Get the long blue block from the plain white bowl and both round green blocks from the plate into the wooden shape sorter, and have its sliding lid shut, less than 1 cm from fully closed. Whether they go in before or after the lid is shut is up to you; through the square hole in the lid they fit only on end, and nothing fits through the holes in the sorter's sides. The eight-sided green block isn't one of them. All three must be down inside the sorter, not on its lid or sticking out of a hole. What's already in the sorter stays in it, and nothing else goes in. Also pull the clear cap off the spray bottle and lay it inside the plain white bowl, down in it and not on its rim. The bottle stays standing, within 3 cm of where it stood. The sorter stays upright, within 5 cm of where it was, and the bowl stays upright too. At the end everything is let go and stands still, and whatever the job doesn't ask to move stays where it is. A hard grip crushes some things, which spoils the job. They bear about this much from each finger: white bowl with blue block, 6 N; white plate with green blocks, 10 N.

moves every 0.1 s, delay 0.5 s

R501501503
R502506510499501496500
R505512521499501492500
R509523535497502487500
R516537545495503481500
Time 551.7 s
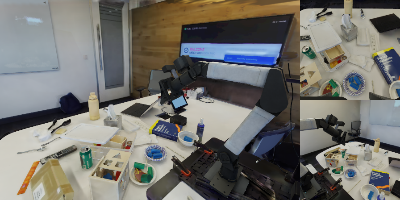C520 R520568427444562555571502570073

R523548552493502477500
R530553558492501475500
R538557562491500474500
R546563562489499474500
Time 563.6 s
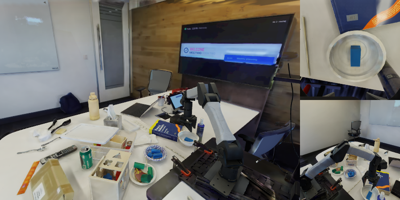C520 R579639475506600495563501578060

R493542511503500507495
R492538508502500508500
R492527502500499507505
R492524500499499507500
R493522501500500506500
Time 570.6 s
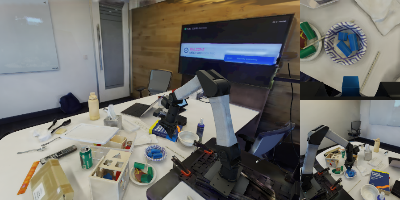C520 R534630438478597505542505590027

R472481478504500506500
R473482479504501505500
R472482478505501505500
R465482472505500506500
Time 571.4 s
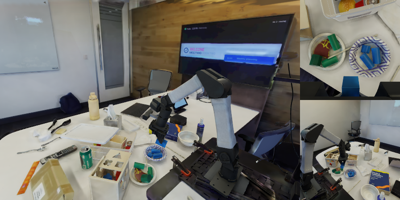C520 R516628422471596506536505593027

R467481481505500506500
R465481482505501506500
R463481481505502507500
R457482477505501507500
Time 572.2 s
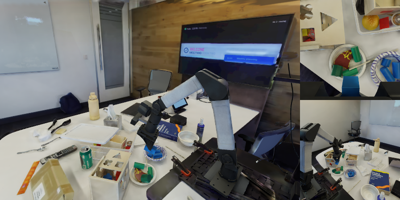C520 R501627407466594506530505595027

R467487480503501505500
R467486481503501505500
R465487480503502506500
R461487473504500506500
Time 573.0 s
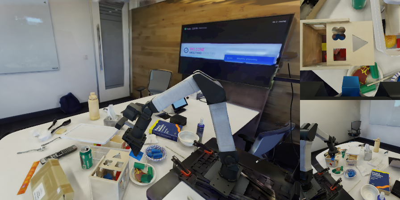C520 R484625392460591507524504597027

R476488484502501505500
R477488486502501505500
R481488488502502504500
R483488491502502504500
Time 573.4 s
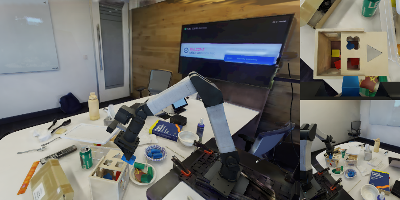C520 R476624384457590507522503598027

R485489491502502504500
R486491490502501503500
R486492489502501503500
R486492488502501502500
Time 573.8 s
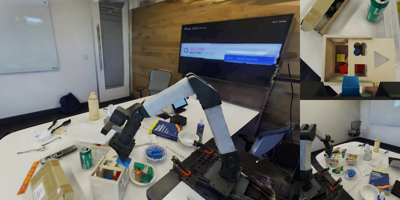C520 R471624380455589507520503598027

R487491490502501503500
R488490493502502503500
R490489495501502503500
R490489496501502503500
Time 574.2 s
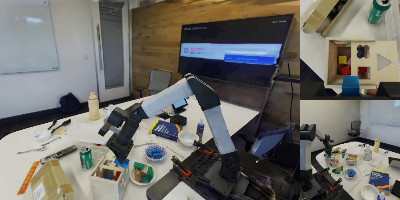C520 R470624379455589507520502598027

R490489496501502503500
R490490496501502503500
R492491496501501503500
R496495497
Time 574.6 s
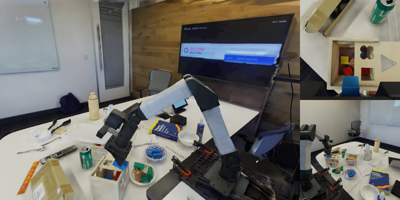C520 R469625377456589507520502598027

R499497499
R499498501
R499498501
R499498500
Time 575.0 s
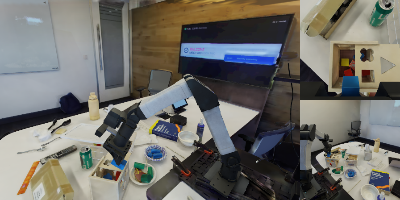C520 R467623376454588508521502598027

R499498500
R499498500
R499498500
R499498500
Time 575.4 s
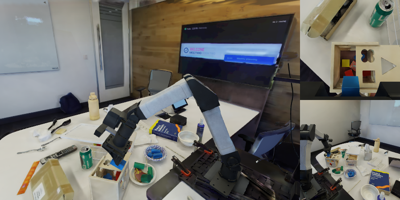C520 R467622376454588509521501598027

R499498500
R499498500
R491506498499500503500
R483514496497500505500
R481528495496500504500
R486542494495500500500
R491545493495500498500
R496532493495500498500
R500525495497499498500
R501523496498499497500
R504526497498499496500
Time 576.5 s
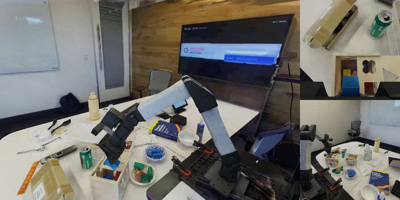C520 R459626376446583510522503598027

R506529497498499495500
R505524497499499496500
R505518497499499496500
R505518498499499496500
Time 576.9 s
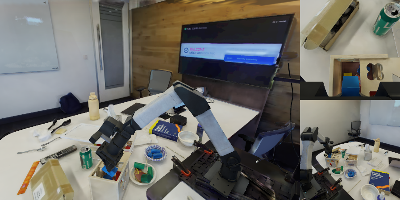C520 R457632376446583509523504597027

R505518497499499496500
R505519497499499497500
R504519497499498497500
R504517497499498497500
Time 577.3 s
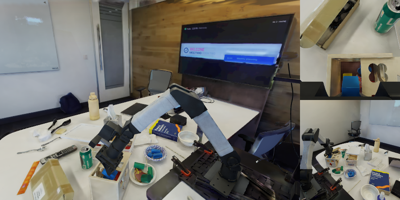C520 R457638376447585509523504597027

R506516497498499496500
R505514497498499497500
R504511497499499498500
R504510498499499498500
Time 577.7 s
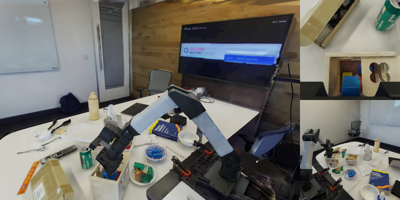C520 R457640376448585509523504597027

R505510498499499497500
R505510498499499497500
R504508498
R503504498
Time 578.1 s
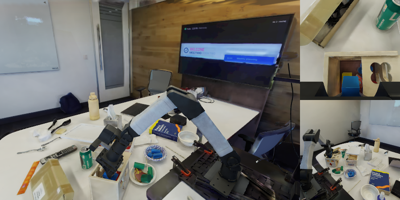C520 R457641376448585509523504597027

R502502499
R502502499
R502501499
R502501499
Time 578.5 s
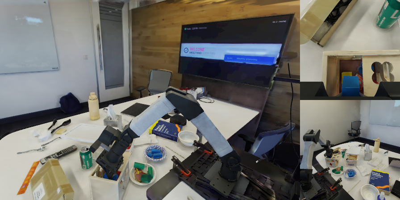C520 R458643376450586508523504597027

hold
hold
R501500500500499500514
R501500500500499500510
R501500500500500500506
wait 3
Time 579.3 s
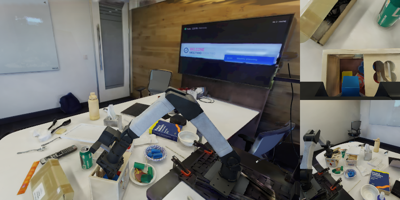C520 R458644376450586508522504597029

hold
hold
R500492501500500501500
R499484501500500503500
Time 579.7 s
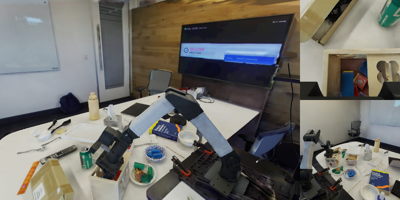C520 R458644375450586507522505597035

R504474500500500502500
R508463500
R513447511502499504500
R515436522503499506500
R520447530504497506500
R524463538505497506500
R527480536505496504500
R529489533504495502523
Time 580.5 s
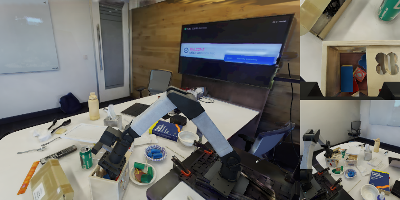C520 R463641375454589507522504598035

R527490531504493503523
R524487531504493504511
R523487532505493505500
R523489532505493505500
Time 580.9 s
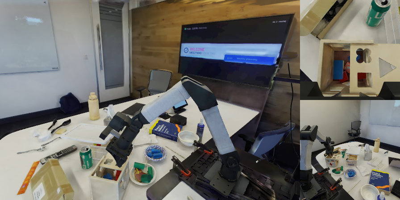C520 R471630384451587510520500598035

R524491530505493504500
R524492530505493504500
R520491528505494504500
R517490525505494505500
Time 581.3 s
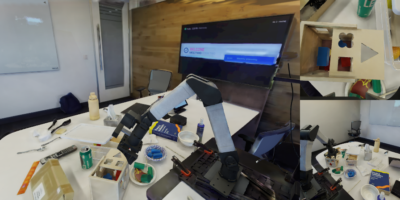C520 R481632394452587510515497599058

R513489521504495505500
R508488515503495505500
R504489513503496504500
R502489512503497504500
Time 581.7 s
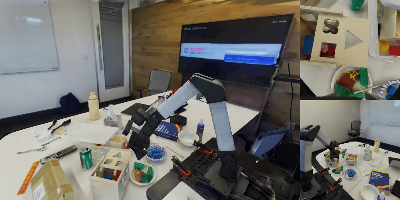C520 R490634402452587511511494599058

R502490512502498504500
R503491512502499504500
R503492511502499504500
R503493510501499503500
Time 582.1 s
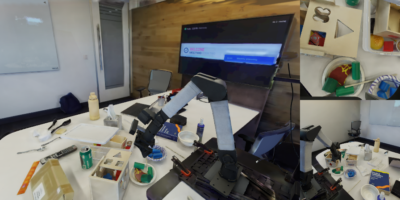C520 R496636408451587511507491599058

R503493510501499503500
R502493509501499503500
R501493507501499503500
R499493504501499503500
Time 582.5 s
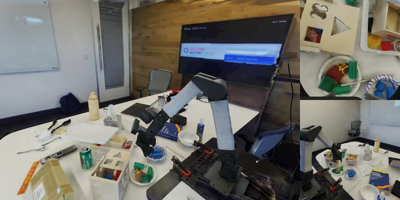C520 R497636410451586511505490599058

R499492504
R499492504
R499492504
R499492504
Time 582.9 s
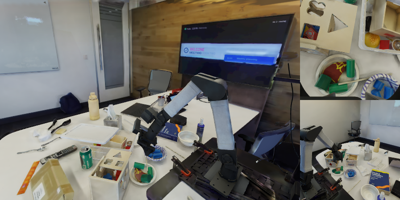C520 R498636412450586511504490599058

R498492503
R498493502
R498496501
hold
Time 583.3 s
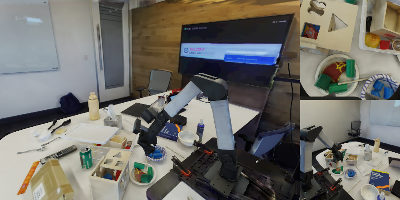C520 R498637412450586511504490599058

hold
hold
R493510503500500502500
R486519505500500504500
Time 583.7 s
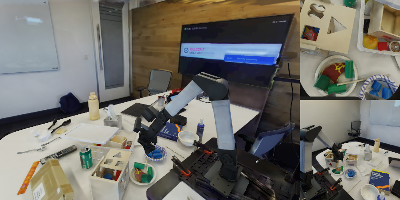C520 R498635413448585511504489599058

R483533505499499505500
R486549501496498503500
R490552498494498501500
R493554496494498502500
R492551496495497503500
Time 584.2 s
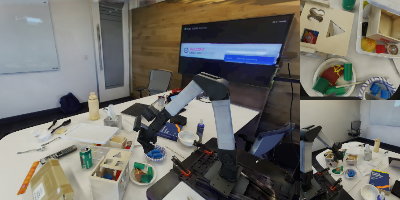C520 R494633415442580514504486599058

R495548494495498503500
R501540492494498499500
R504536491495499498500
R503533493496499498500
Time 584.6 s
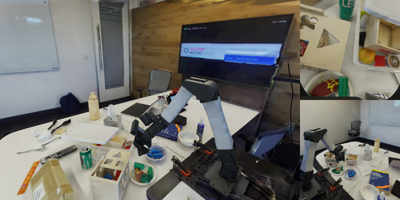C520 R487642418436575513504486599058

R504533494496500498500
R506532493496500497500
R506526494496500497500
R506524495497501497500
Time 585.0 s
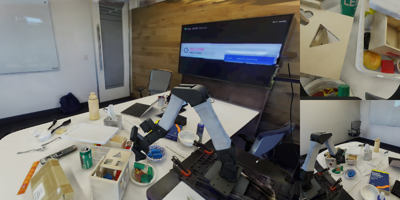C520 R484652418431571511502487599058

R506524495497501497500
R507526494497501497500
R508527494496501496500
R509526494496501496500
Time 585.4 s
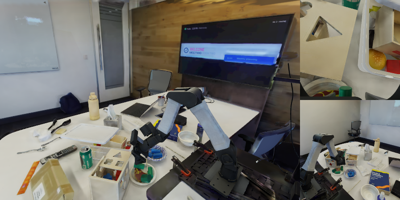C520 R483657417429570510501487599058

R508523494496501496500
R507519495497501497500
R506517495497501497500
R506517495497501497500
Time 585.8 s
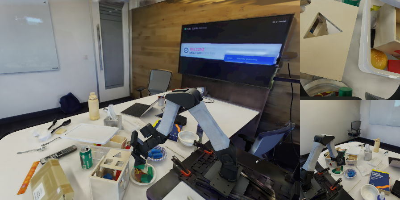C520 R483660417429569510501487599058

R507518494496501496500
R508518494496501496500
R506514495497501497500
R502507498
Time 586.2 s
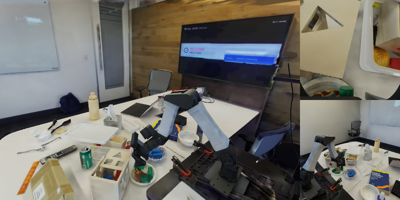C520 R483661417429570510501487599058

R500502499
hold
hold
R499501500500500500495
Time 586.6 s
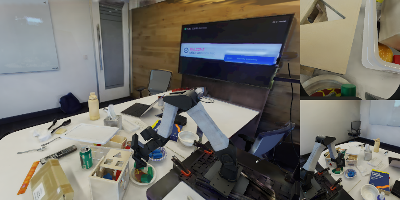C520 R485665416431572508501489599058

R499501500500500500495
R499501501500500500490
R499500502501500500490
R499500501501500500495
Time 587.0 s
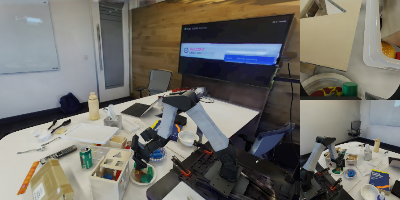C520 R485665416431572508501490599058

R499499502501500500490
R500499501501500499490
R500499501501500500490
R499499502501500500490
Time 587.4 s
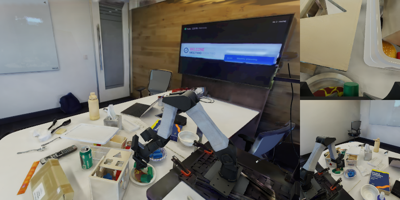C520 R485665416431572508501491600043

R499499502501500500495
R499499502501500500490
R499498501501500500495
R499498501501500500495
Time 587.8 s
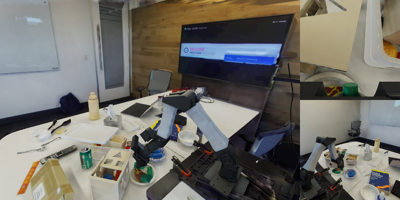C520 R485666416431572507501491600028

R498492502501500501495
R497485502502500502505
R498480502
R499475501
